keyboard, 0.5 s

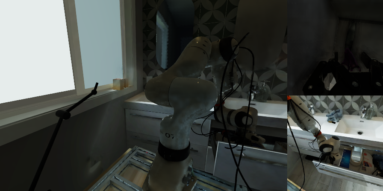R 543 567 613, -23 95 -23, 22 28 93, 57. Camera 324, 0 23 97, 100 1 0

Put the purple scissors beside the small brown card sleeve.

> a1 f2 s1 x4
